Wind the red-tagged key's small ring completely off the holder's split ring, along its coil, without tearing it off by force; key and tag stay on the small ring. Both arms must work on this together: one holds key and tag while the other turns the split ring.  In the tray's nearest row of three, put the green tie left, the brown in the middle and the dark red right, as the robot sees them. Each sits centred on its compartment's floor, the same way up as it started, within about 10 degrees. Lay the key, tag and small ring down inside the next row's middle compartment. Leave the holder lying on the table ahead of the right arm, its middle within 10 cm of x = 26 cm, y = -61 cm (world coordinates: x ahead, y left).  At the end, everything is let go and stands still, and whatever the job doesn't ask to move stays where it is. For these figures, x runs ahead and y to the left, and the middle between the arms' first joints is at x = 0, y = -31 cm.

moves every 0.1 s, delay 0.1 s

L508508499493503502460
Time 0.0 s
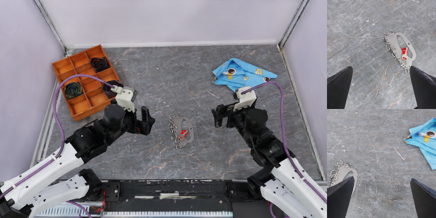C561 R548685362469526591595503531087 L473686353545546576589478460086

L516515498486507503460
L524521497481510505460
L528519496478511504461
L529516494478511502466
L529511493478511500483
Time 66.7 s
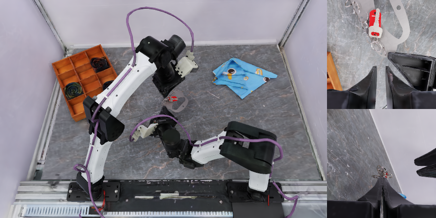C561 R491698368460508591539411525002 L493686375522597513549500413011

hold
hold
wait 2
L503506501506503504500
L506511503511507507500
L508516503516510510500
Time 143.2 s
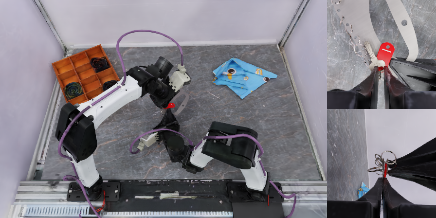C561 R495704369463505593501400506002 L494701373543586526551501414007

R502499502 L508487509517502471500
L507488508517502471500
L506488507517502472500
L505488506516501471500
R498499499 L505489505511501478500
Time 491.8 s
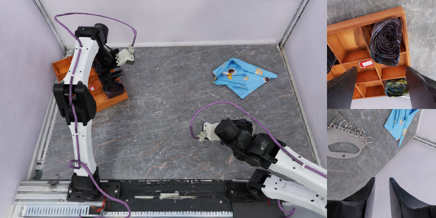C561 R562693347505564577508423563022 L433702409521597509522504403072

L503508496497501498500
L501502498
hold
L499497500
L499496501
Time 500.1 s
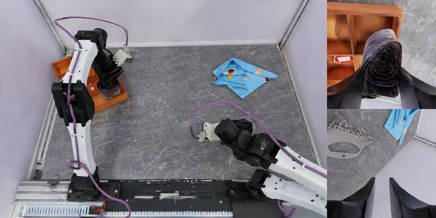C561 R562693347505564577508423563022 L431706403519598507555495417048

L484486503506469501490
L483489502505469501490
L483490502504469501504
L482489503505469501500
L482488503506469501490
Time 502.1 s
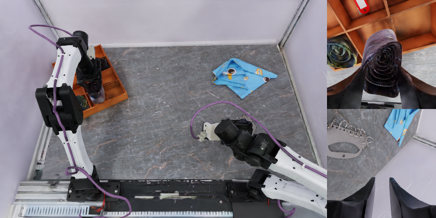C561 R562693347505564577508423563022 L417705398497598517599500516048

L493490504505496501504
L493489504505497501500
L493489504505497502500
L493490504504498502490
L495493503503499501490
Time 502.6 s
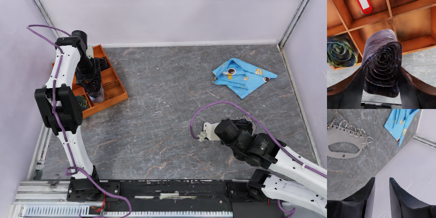C561 R562693347505564577508423563022 L416704398496598519598501519048

L497497502501499501504
L499499502
L500500502
L501500502500500500490
L501500502
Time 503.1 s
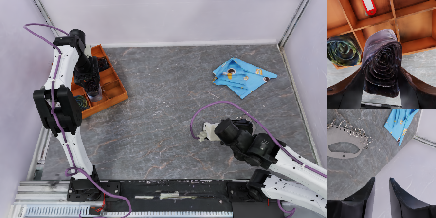C561 R562693347505564577508423563022 L415702399494598521598502521048

L501500502500501500504
L501500502
hold
L501501500500501499490
L501503499
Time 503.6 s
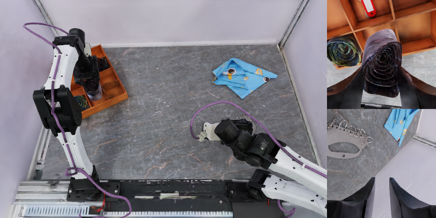C561 R562693347505564577508423563022 L414702399494597522598501521048

L501503499499501499504
L501503499
L501503499
L501503499499501500490
L500503499
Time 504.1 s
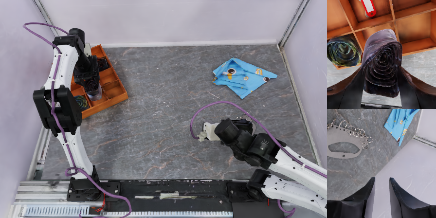C561 R562693347505564577508423563022 L414702399494597522598501521047

L500503499499500500504
L500503499
L499506499
L499508500
L498511500
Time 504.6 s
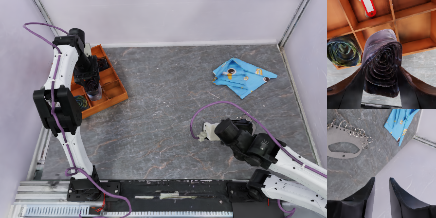C561 R562693347505564577508423563022 L414702399494597522598501521047

L497512500
L497513500
L497513501
L497513501
L497511501
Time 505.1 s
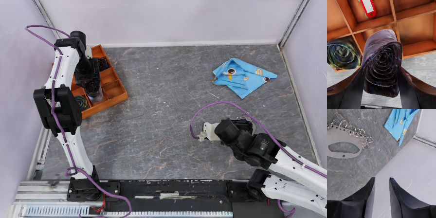C561 R562693347505564577508423563022 L414705399494598521598502521047

L498511501
L498511501
L498512500
L498511500
L498510500
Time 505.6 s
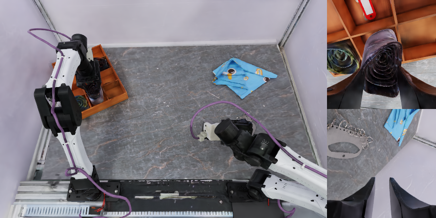C561 R562693347505564577508423563022 L414709399494598521598502521047

L498510501
L498511500
L498509500
L498508500
L498508500
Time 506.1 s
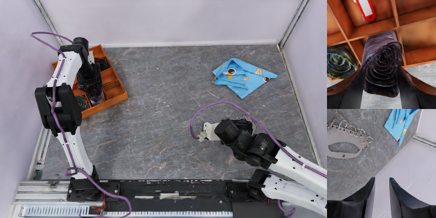C561 R562693347505564577508423563022 L414713399494598520598502521047

L499509500
L499508499
L499507500
L499508500
L499508499
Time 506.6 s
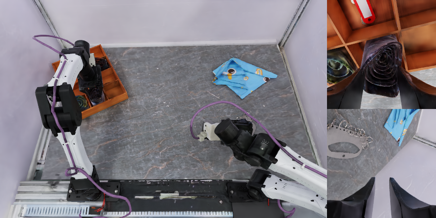C561 R562693347505564577508423563022 L414716398494598520598502521047

L499507500
L499504500
hold
hold
hold
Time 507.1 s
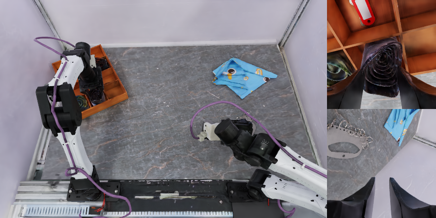C561 R562693347505564577508423563022 L414718398494598520598502521047

L499500500501500500515
L499500500501500500515
L499500500501500500511
L499498499
L499496500
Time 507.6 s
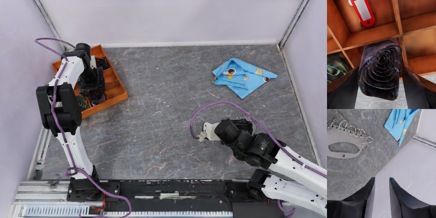C561 R562693347505564577508423563022 L414719398494598521598502521061

L499496499
L500495499
L500495500
L501496500
L501497499
L501498499
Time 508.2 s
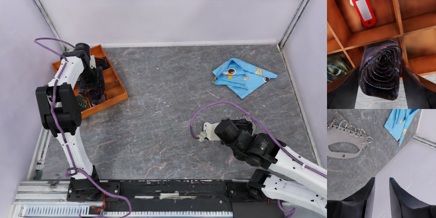C561 R562693347505564577508423563022 L414719398494597521598502521061

hold
hold
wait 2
L501484499
L500469499
L500457505500500500518
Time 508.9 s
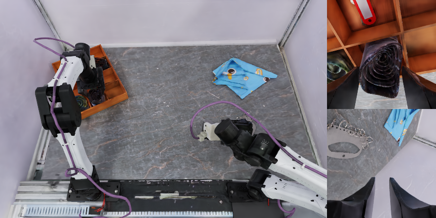C561 R562693347505564577508423563022 L414717398494598521598502521061

L500453509501500500518
L500468519504497502513
L499488528506494503500
L499507531506493504500
L498517540507491505500
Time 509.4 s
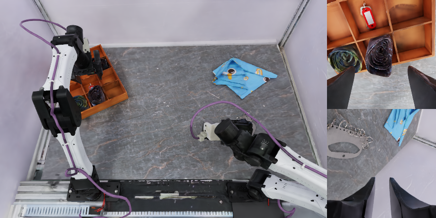C561 R562693347505564577508423563022 L413699405493595531598500522079

L499518550510490506500
L499514560514489506500
L500511549512491505500
L499510548513490505500
L498510550513490505500
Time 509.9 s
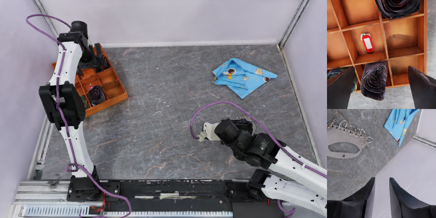C561 R562693347505564577508423563022 L412702418485591539595503530079

L499510556515490506500
L500512549513491505500
L501513542511492505500
L500510538510492504500
L500507539511492504500
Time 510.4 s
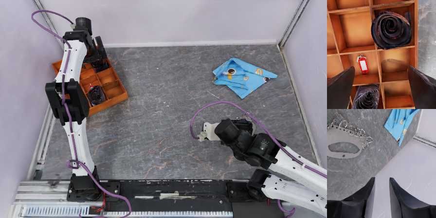C561 R562693347505564577508423563022 L412703430478585548593503537079

L500509535510493503500
L501511530508494503500
L502511526507494503500
L502510526507495503500
L503510524506495502500
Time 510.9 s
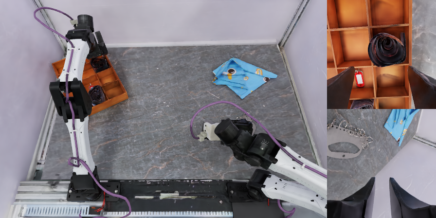C561 R562693347505564577508423563022 L411703438473580553591503541079

L503510524506495502500
L502511523506495502500
L503513518504496502500
L503512515504496502500
L504511515504497501500
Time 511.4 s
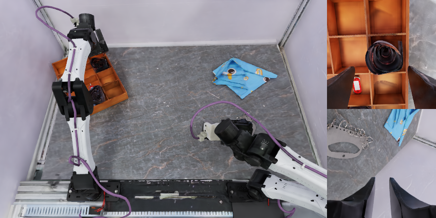C561 R562693347505564577508423563022 L410703441471578555590502543079

L504510514504497501500
L504511513503497501500
L504511513503497501500
L504511511502497501500
L502507508
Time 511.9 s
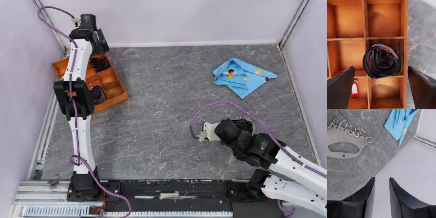C561 R562693347505564577508423563022 L411705443470577556589502545079

L499501504
L498495502
L498495500
L498496500
L499497499
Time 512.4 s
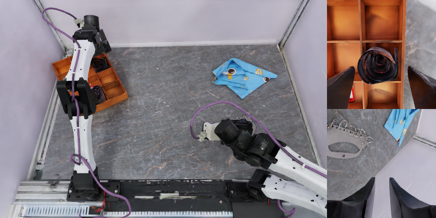C561 R562693347505564577508423563022 L412707445468576557589502546079

L499497499
L499499498
L499499498
L499499498
L499499498
L499499498
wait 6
L500502498500501500506
L498505498500500500506
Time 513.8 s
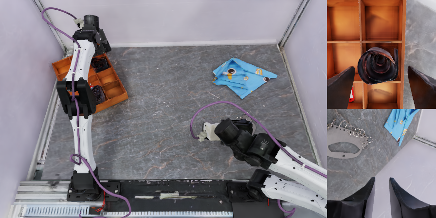C561 R562693347505564577508423563022 L412707445468576556589503546080

L498509499
L499507503503500500500
L499505505504501500500
L499499507505501500500
L499496508506500500500
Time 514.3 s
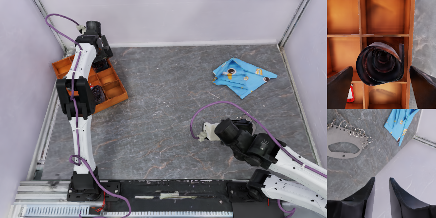C561 R562693347505564577508423563022 L412714442468579553589505546085

L499496508505500500500
L499497507505500500500
L499499506504501500500
L499502505503501500500
L499500505503500500500
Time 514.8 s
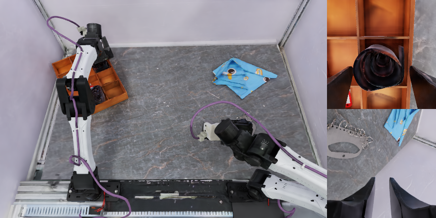C561 R562693347505564577508423563022 L412716443468578554589504546085

L499496506504500500500
L499495505504500500500
L499495504503501500500
L499493504503501500500
L499491505503500500500
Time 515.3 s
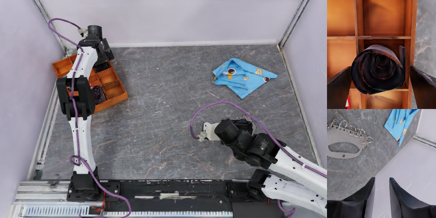C561 R562693347505564577508423563022 L412718443468577555589504546085

L499491504
L499493503
L499495503
L499495503
L499495503
L499495502
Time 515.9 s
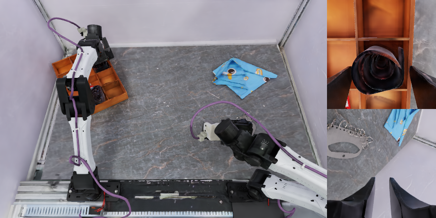C561 R562693347505564577508423563022 L412717444468577556589503546085

L499497501
hold
hold
hold
L500500500500501499492
L501500500500501499492
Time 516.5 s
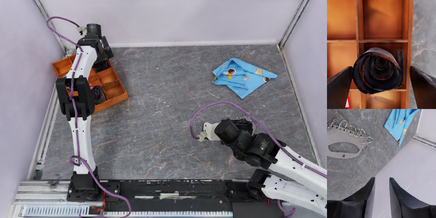C561 R562693347505564577508423563022 L411716444468576557589502546084

L501500500500500500484
L501500500500500500484
L501500500500500500484
L501500500500500500484
L501500500500500500488
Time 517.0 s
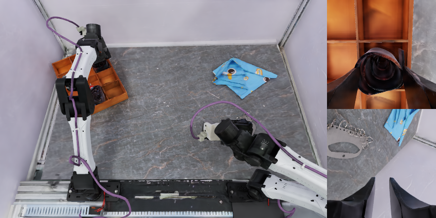C561 R562693347505564577508423563022 L411716444469576557589502546061

L501500500500500500492
L501500500500500500493
L501500500500500500493
L501500500500500500493
L501500500
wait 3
L500488500
L500475500
L500464499
L500464497
